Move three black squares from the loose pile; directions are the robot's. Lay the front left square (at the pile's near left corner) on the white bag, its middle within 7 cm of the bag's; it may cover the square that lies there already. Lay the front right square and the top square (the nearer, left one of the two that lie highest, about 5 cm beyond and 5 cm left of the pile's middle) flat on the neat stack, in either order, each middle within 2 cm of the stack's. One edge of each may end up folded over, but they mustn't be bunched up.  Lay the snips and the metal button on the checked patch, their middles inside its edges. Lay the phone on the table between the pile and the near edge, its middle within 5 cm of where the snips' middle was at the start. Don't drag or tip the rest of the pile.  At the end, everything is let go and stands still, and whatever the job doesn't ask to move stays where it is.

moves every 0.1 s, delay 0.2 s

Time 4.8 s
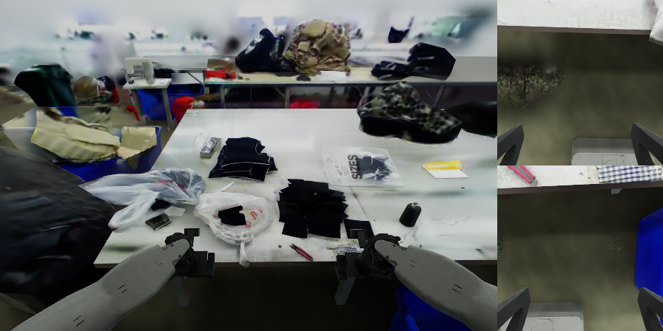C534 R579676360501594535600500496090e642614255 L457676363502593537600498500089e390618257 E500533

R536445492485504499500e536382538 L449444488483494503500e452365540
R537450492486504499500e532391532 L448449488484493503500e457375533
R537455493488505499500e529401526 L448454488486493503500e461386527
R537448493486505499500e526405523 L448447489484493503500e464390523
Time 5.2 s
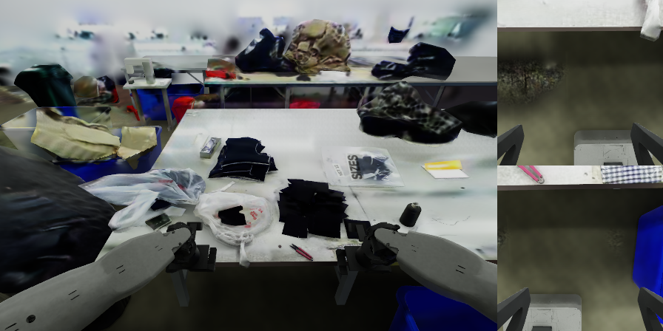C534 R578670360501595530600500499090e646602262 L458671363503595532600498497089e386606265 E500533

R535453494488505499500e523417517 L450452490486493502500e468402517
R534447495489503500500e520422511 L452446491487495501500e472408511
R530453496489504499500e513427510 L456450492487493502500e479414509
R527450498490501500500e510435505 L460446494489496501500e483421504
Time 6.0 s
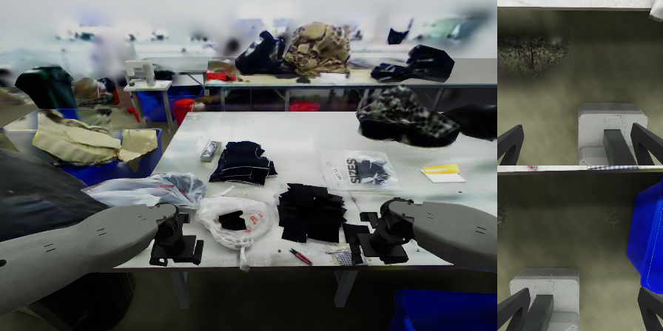C534 R594654361500599516600500498090e660576270 L456656361502599515600499499089e387578273 E500533

R500491492493500500500 L497490493493500501500
R502484495495499501500 L497484494495502500500
R503487497494501499500 L497488495494499502500
R503482497495499500500 L496481496496501500500
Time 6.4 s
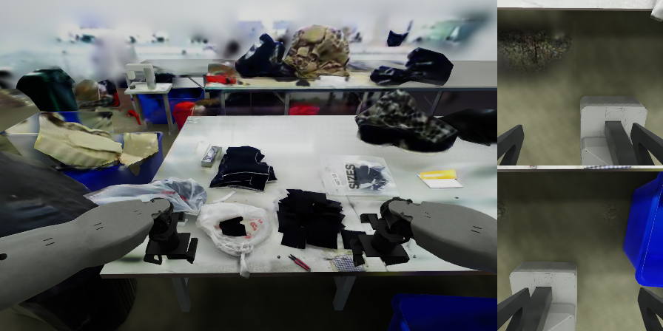C533 R593659358500599511600500498090e655579268 L450659362502599511600499497089e383579274 E500533

R501487496495500500500 L498486497496501500500
R501493495494501499500 L497493495494499501500
R503488496495500500500 L496488495495501501500
R501489495494500500500 L499489493494500501500
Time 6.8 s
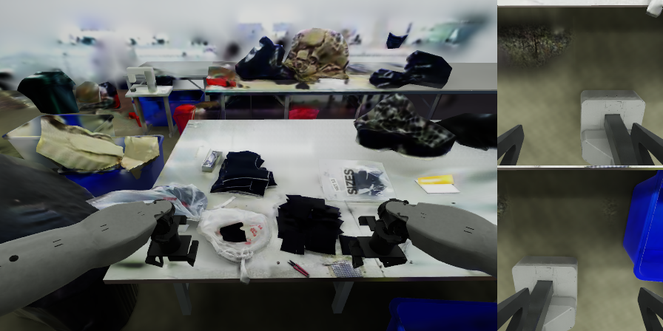C533 R587663364500600507600500500090e648583274 L444664365502600507600498498089e380583277 E500533

R502493495495501500500 L497491496496499501500
R502498496497501499500 L498496498
R501502495 L498501495
R501503496 L496503495
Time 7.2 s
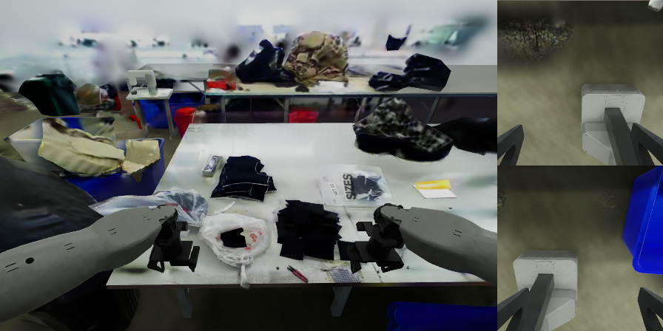C533 R591668360500600503600500499090e648585272 L448669363501600503600499497089e385585278 E500533

R502503497 L495503495
R502503497 L496502497
R502502498 L498501498
R501501498
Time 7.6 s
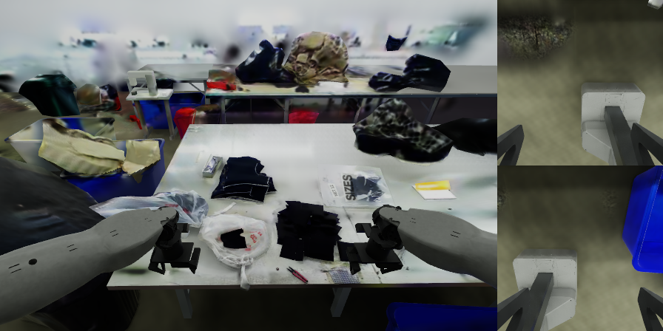C533 R586674365500600502600500500090e644589278 L443674366501600502600499498089e382590280 E500533

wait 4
B505498499
B509496499
B514495499
B517493500
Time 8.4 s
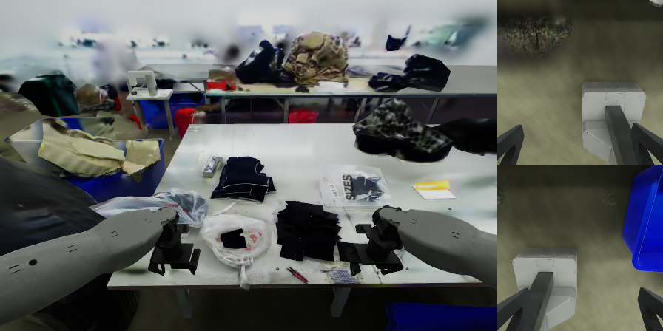C533 R586674365500600501600500500090e644590278 L443675366501600502600499498089e382590281 E500533

L500498501 B519492500
L500498501 B519492500
B519491500
B519491500
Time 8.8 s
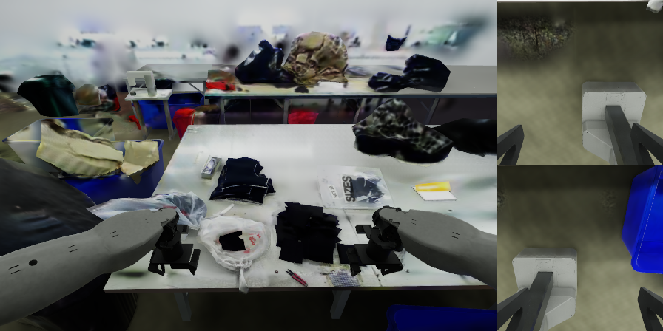C533 R591670360500600501600500500090e648585273 L447671361501600502600499498089e386586276 E500533

B519491500
B519491500
B519492500
B519492500
